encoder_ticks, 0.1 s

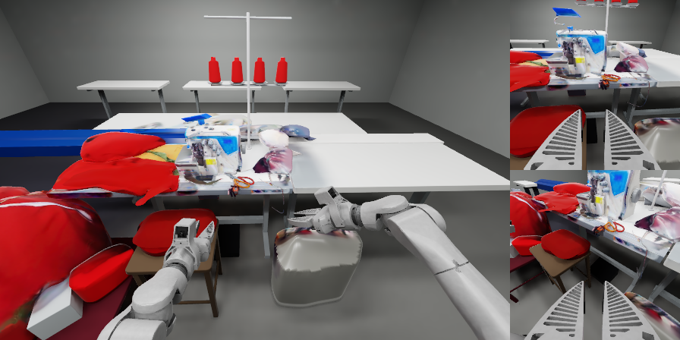R joints -47 -34 -6 -112 10 -50 43, 589 -136 87, 56 56 -61, 71 -70 0, 31. L joints 81 1 5 -134 2 36 2, 539 185 107, 93 -5 -38, -5 -100 0, 39. Base. Camera 48 24 651, 84 -2 -54, -1 -100 1
1519,1663,1981,771,2163,1478,2536,31,2964,2056,2107,522,2065,2453,2067,39,0,0,2048

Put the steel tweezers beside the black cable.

1519,1663,1981,771,2163,1478,2536,31,2964,2056,2106,523,2065,2453,2066,38,10,1,2048
